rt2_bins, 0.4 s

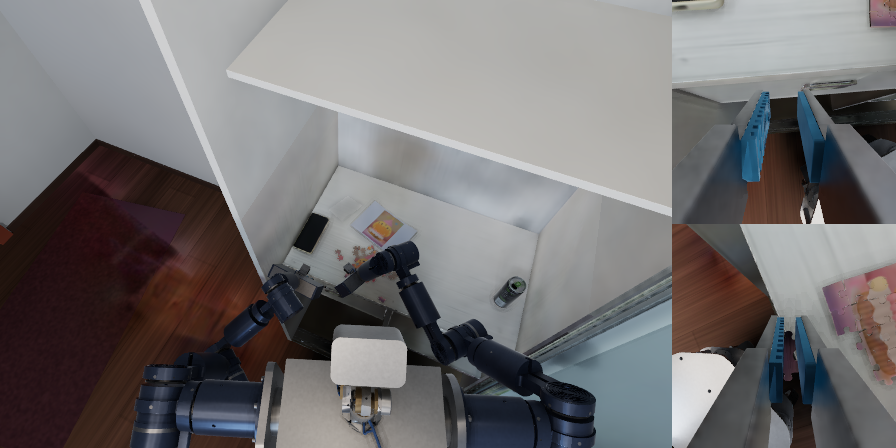R 448 37 46, 16 33 -93, 71 -69 -12, 8. L 445 169 70, 43 -21 -88, -43 -90 1, 17. Camera -83 37 1326, 51 3 -86, 5 -100 -1

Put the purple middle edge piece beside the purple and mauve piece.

0 140 120 129 133 110 162 255 128 128 128 128 128 128 212
